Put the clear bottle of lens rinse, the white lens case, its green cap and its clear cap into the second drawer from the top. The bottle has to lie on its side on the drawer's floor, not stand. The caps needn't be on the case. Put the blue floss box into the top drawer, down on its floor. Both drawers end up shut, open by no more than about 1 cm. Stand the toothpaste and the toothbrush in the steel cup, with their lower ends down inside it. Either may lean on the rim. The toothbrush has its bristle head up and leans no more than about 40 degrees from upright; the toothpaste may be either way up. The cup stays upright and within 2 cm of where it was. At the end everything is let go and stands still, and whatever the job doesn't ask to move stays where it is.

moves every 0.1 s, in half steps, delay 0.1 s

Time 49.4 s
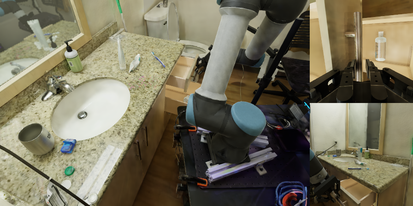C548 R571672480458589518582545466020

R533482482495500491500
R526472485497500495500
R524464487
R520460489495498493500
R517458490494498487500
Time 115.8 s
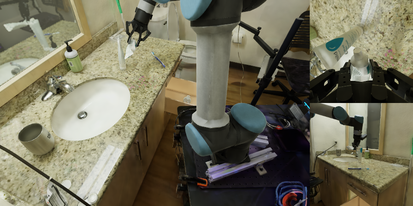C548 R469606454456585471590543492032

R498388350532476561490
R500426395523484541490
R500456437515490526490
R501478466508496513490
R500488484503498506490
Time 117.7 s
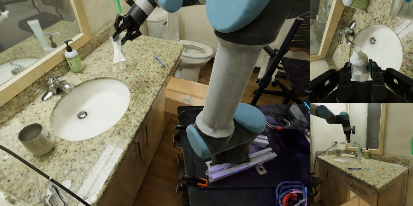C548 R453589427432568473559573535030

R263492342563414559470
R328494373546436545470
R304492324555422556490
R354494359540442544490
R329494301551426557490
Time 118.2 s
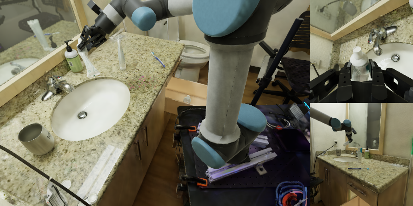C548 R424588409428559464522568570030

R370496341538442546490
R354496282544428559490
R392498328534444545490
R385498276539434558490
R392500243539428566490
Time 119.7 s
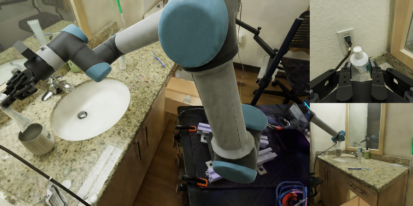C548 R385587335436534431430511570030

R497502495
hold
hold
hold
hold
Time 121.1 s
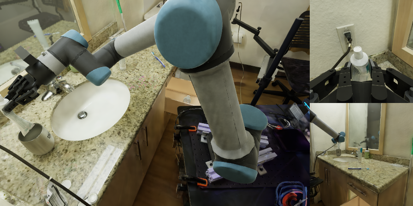C548 R385591334437534430429510569030

R505544497
R505546497
R505548497
R507550495
R507552495
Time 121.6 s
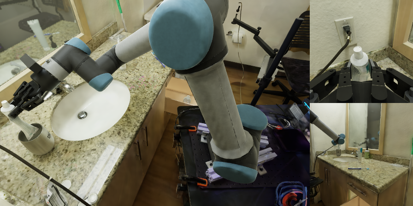C548 R386598334437534430429510570030

R507552495
R505544495
R505544495
R505544495
R505548495
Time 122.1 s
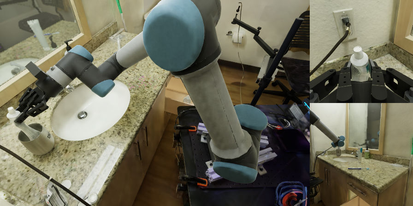C548 R386605333437534430429510570030

R505550495
R505552495
R507552495
R505544495
R505532497
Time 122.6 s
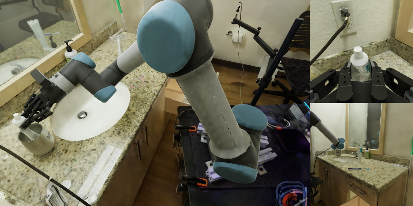C548 R387612333437534430429510570030

R505522497
R502512498500500500530
R502508498500500500530
R502506498500500500530
R502504498500500500530
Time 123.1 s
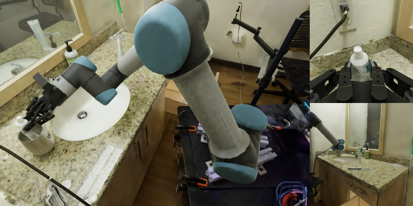C548 R387615333437534430429510570031

R502504498498500500528
R502502498498500500513
hold
hold
hold
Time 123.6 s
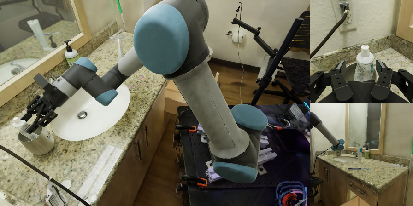C548 R387616333437534430429511570060

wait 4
R505492509
R512486516
R519480523
R523474527
R526470530502500500486
R528468530502500500486
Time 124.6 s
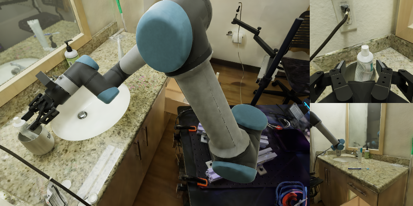C548 R389614334437534430429511569060

R528468530502500500486
R528468530
R521474523500500502495
R516480516
R509486509
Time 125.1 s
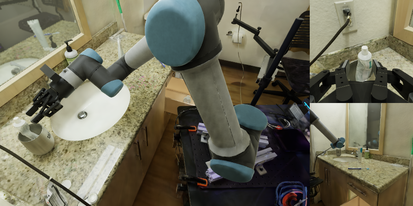C548 R393610339437534430429511569046

R505490505
R504492503
R502494502
R502494502
hold
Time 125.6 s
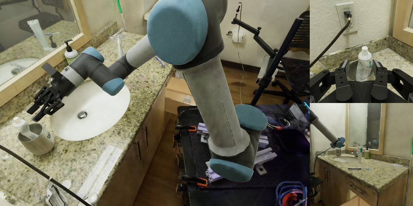C548 R394609340437534430429511569046

hold
hold
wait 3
R498502500500502498500
R500502498497504492500
R501500496492508485500
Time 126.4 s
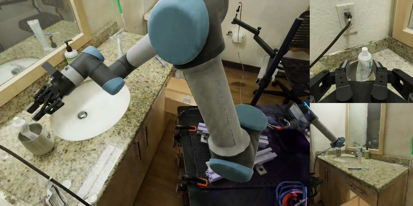C548 R394609340437534430429511570046

R503500494485512474500
R507498493479516465500
R509498491472522454500
R512496489467526445500
R514496488464532439500
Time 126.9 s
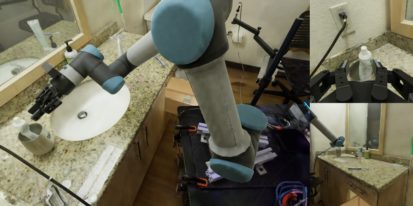C548 R394609339437537432437526573046

R516496486461536434500
R520496485457540430500
R522496485456542425500
R525498483454544425500
R526498483456546425500
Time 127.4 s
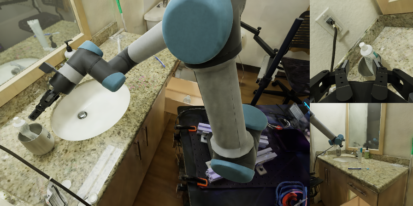C548 R396608338438544435462556573046

R528498484455546427500
R528498486459546430500
R528498486461546434500
R528498488464544439500
R526498487469540445500
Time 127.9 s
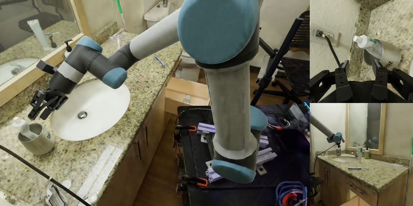C548 R401607336442553438508579560046

R524500489474534452500
R519500491479528463500
R513500492486520472500
R509500493490512483500
R505500495495508489500
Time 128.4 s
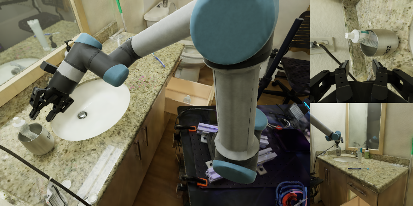C548 R404607335444558441536581546046

R503500496497504495500
hold
hold
hold
hold
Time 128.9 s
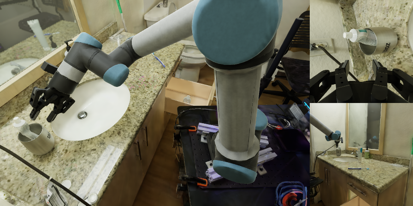C548 R404607335445559441540581543046

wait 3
R500502498500500498500
R503506492497502494500
R506514485494508485500
R509522475489514476500
R513530465486520468500
R518540456482526457500
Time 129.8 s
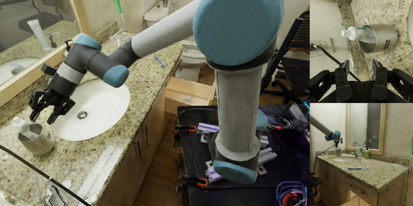C548 R405609332446560441545580540046

R521546446479532451500
R527554439476538442500
R532558432474544438500
R536562428475548434500
R541566425475552430500
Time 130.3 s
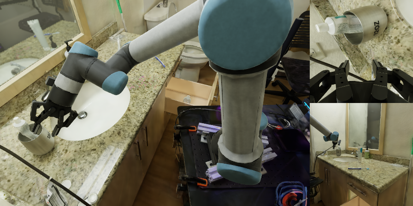C548 R408615324452566442569569522046

R545566425477554430500
R549566426480556429500
R550566428481558431500
R552564432485558433500
R551560436487556436500
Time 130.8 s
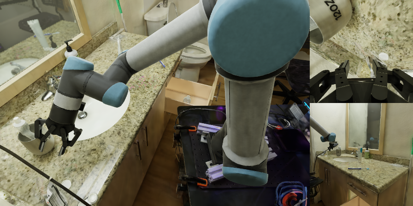C548 R415625313462575446591540492046

R550556442490554442500
R548550448493550447500
R542544455494546453500
R537538463496540459500
R530530470498532467500
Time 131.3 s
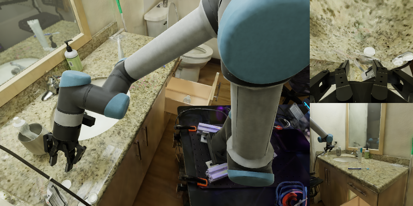C548 R422633304471582450593511465046

R523522479499524478500
R516516488500516486500
R509510493499508492500
R505506497501504496500
R502504500
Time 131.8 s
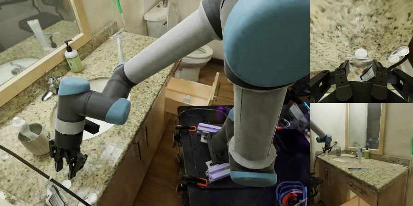C548 R425636301475585453589501454046

hold
hold
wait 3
R497510494
R494520487
R491528481
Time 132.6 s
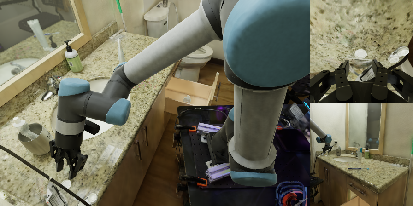C548 R425636301475585453589500454046

R489532478
R487534478
R485536478
R485538478
R485536478
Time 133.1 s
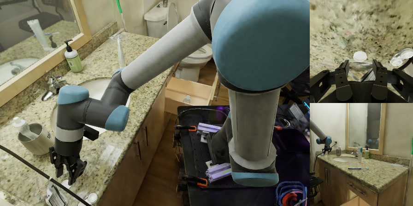C548 R424640298476585453589500454046

R486530482
R488524486
R491514491
R493508495
R494502497500500500460
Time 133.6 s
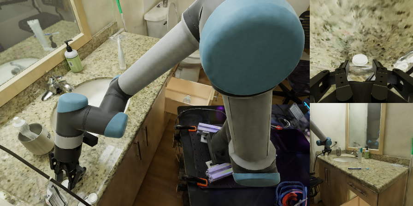C548 R423646295476585453589500454046

R494500497500500500460
R494500499500500500460
R496500499
R498500500500500500464
R500500500500500500471
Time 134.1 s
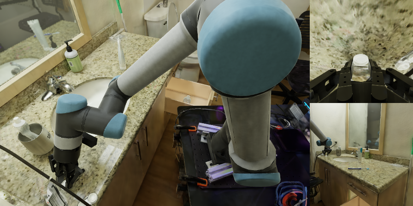C548 R422646295476585453589500454029

R500500500500500500471
R500500500500500500471
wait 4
R502488502
R503476506
R505466509
R507456511
R506452513
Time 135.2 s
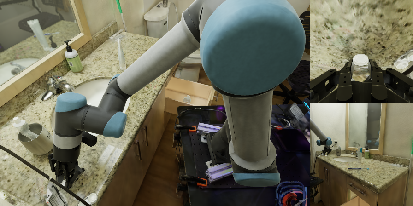C548 R422644295476585453589499454029

R506448513
R504446515
R504446515
R503458510
R501470508
